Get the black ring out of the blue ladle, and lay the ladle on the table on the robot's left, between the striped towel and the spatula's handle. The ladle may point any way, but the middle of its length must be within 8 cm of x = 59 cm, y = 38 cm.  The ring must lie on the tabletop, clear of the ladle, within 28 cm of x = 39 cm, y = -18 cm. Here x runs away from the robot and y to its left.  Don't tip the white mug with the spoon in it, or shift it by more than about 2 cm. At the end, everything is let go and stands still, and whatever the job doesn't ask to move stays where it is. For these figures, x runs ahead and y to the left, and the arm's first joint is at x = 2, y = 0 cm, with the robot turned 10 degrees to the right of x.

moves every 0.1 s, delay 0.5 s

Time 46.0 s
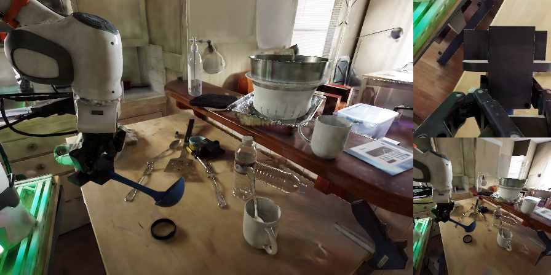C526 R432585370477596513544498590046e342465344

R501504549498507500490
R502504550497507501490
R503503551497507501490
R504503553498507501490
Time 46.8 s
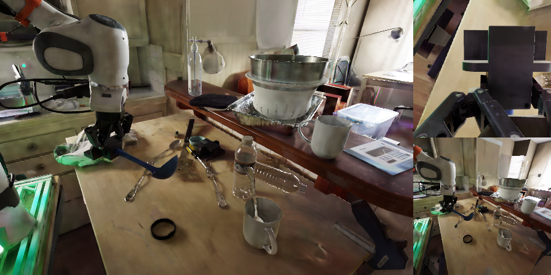C526 R428585397479597515553498585046e345464345

R503504557499508501490
R502504557499508502490
R502505558499507502490
R501505559499507502490
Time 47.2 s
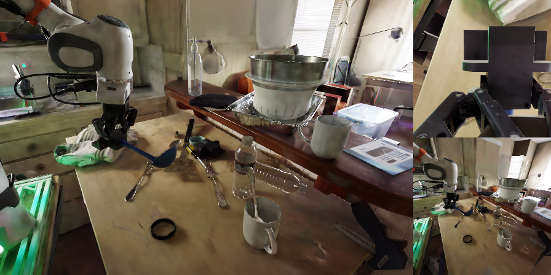C526 R428585411480597516557498582046e350462348

R501506560499507502490
R501506560500507502490
R500506561500507502490
R500506561500507502490
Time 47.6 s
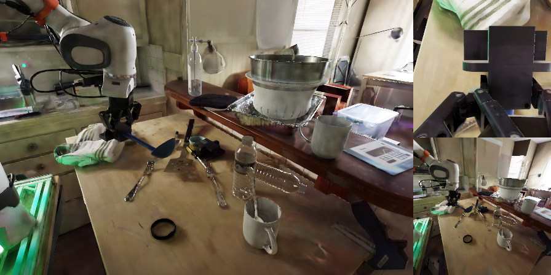C526 R427584425481597517562498578046e356461352

R499506561500507502490
R499506561500507502490
R499507561499507502490
R500507560499507502490
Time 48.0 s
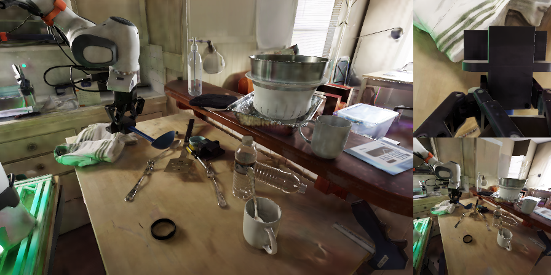C526 R426585441483597518566498575046e363461358

R500508560499506502490
R500508560499506502490
R500508561499506501490
R500508561499506501490
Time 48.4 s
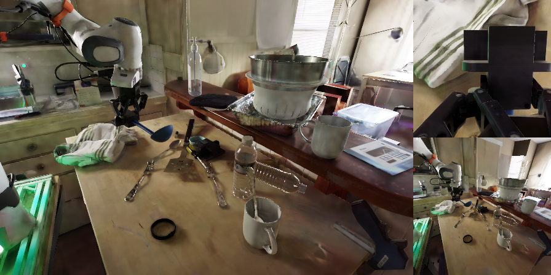C526 R425584454483597520570498571046e369461363

R499508562499506501490
R499508562499507502490
R499509563499507502490
R499509563500507502490
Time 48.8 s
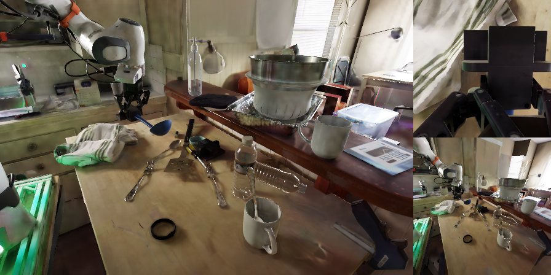C526 R424585470484597520574498567046e377463370

R499510563500507502490
R499510562500507501490
R500510562500507501490
R500510561500507501490
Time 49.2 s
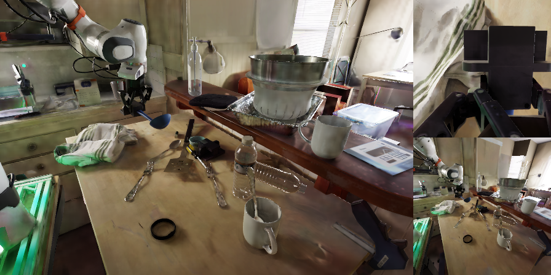C526 R423584483485597520577499564046e384466376

R501510547499505501490
R502515541499505502490
R502519536498505502490
R502521533498505501490
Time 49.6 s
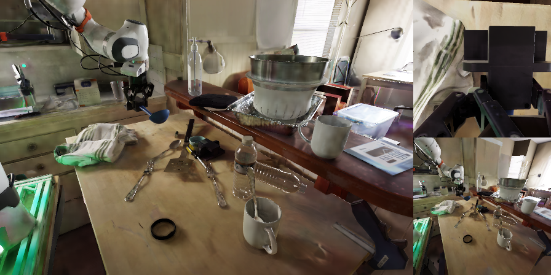C526 R421585498486597521580499560046e390470384

R502518526498504501490
R501520519498503501490
R502521514
R503522510
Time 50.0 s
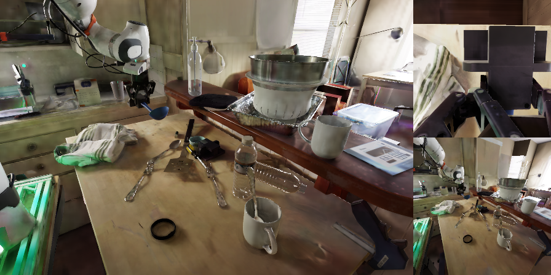C526 R421586510486596523583498556046e394476391

R503521509
R502520510
R502519511
R501519511
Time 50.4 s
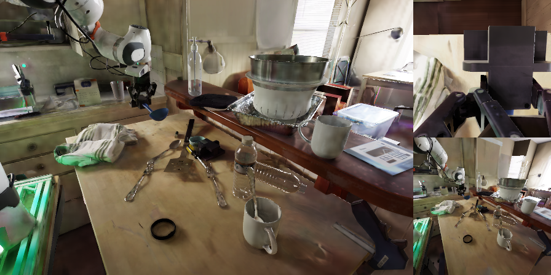C526 R420589513486596523583499555046e396479395

R501518511
R502516510
R502513510
R502510509
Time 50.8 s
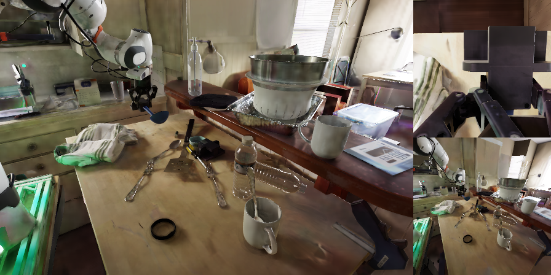C526 R421593513486597522583500555046e397480396

R502509509
R502509509
R502509509
R501509508
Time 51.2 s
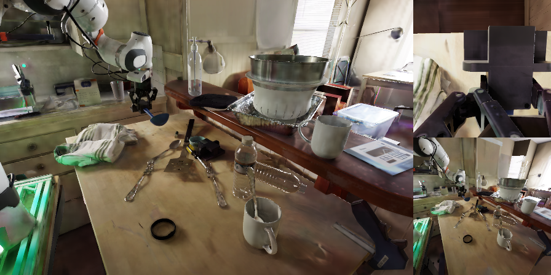C526 R421595514486597522583500555046e397481397

R501507506
R501504504
hold
hold
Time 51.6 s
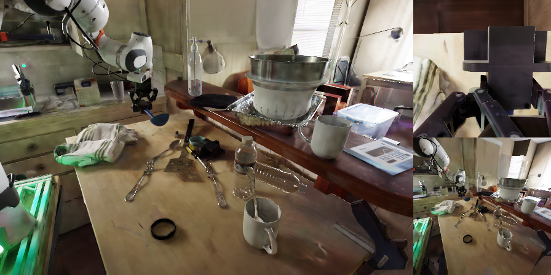C526 R421596515486597522584500554046e398482398

R500497499
R499498498
R499499497
R499499497
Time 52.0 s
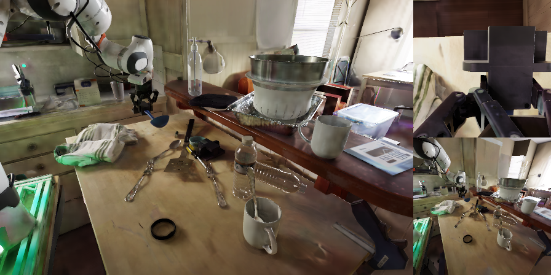C526 R421598517486597522585500553046e398484400

R499499497
R499499497
R499499497
R499499497
R499499497
R499499497
R499499497
R499499497
R499499497
R499499497
R499499498
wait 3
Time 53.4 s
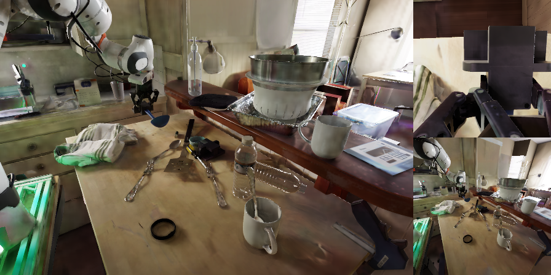C526 R421598517486597522584500553046e398484400

hold
R500511500
R500521500
R501530501
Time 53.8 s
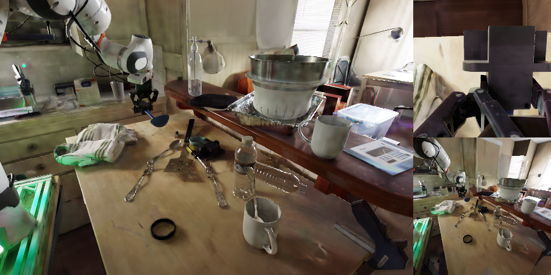C526 R421597516487597522584500554046e398483399

R501534505
R502533508
R502526509
R502522510
R502518510
R502516510
R503516509
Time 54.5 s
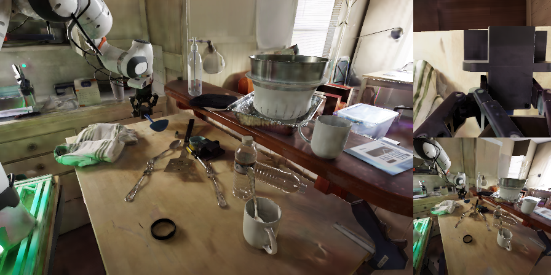C526 R420605514486597520585501553046e399485401

R503516509
R503517509
R502517509
R502514510
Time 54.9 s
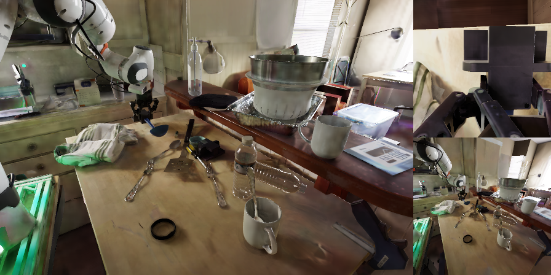C526 R420609514486597520585502553046e400487402

R502511510
R502508510
R503507510
R503506510
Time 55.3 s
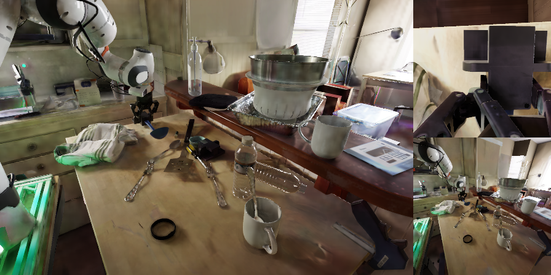C526 R420612514486597520585502553046e401488403

R503506508
R502505507
R502503505
R501501504
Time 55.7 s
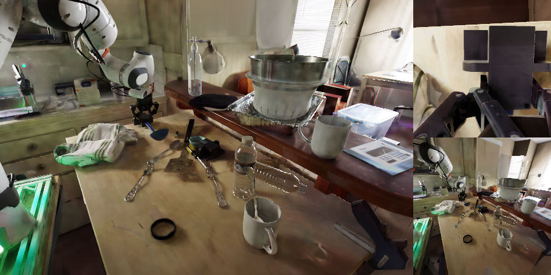C526 R420613514486597521585501553046e401489404

R501499502
hold
hold
R499499498
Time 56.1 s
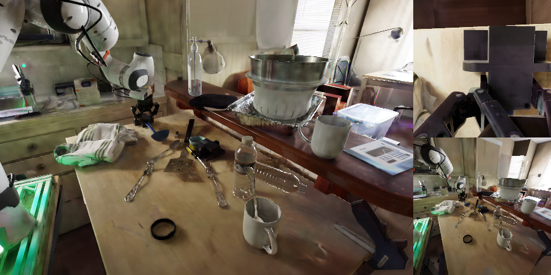C526 R421615516486597522585500553046e402490405

R499499498
R499499498
R499499498
R499499498
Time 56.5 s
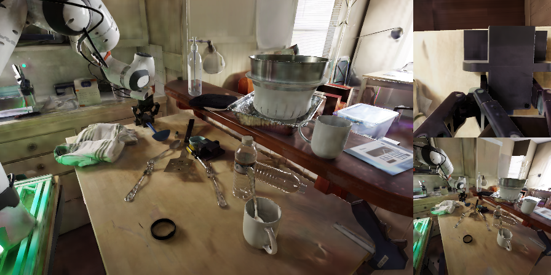C526 R421615517486597522584499553046e402491405

R499499498
R499499498
R499499498
R499499498
R499499498
R499499498
R499499498
R499499498
R499499498499500500522
R499499498500500500522
R499499498500500500522
R500500498500500500517
R500500498500500500508
R499501498
R500501498
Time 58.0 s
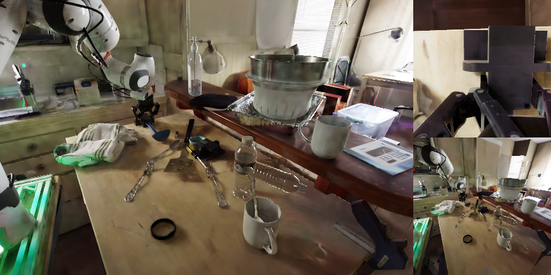C526 R421615516486597522584500554051e402491405

hold
hold
hold
hold
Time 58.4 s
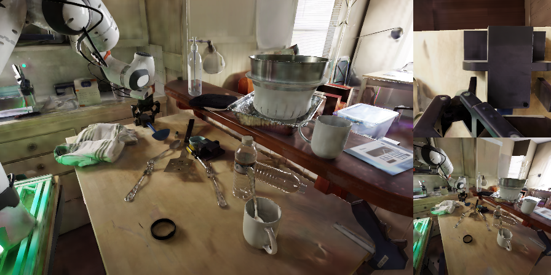C526 R421614516486597522584500554068e402491405

hold
R502489498
R503478496
R505460491
R506447486
R506443484
R504444484
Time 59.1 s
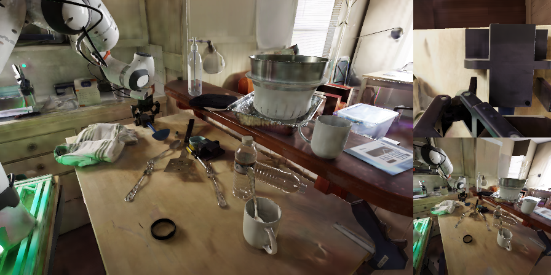C526 R421614516487597522584500554067e401489404

R500463488
R497481492
R495496496
R494503499500499503500
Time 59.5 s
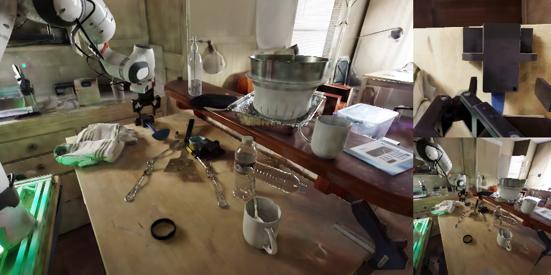C526 R425600514488597522584498553067e398484399

R497503500
R499501502
R501500504
R501500504
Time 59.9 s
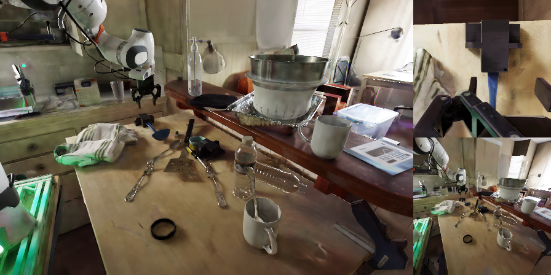C526 R425592511488597522584498554067e396479395

R500501504
R501501504
R501500504
R502500504
